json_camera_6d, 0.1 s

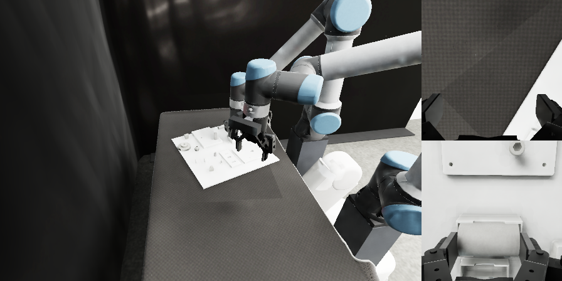R 128 -33 1177, 1 82 57, -89 27 -36, 54. L 134 44 785, 1 82 58, -81 -33 49, 85. Camera 696, -1 -82 -57
{"right": {"position": [0.128, -0.033, 1.177], "rotation": [0.454, 0.505, -0.734, -0.891, 0.271, -0.365], "gripper": 0.054}, "left": {"position": [0.134, 0.044, 0.785], "rotation": [-0.588, 0.471, -0.658, -0.809, -0.330, 0.486], "gripper": 0.085}}

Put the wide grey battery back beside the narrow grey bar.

{"right": {"position": [0.125, -0.038, 1.173], "rotation": [0.455, 0.507, -0.732, -0.890, 0.270, -0.367], "gripper": 0.014}, "left": {"position": [0.134, 0.044, 0.785], "rotation": [-0.587, 0.471, -0.658, -0.809, -0.330, 0.486], "gripper": 0.085}}
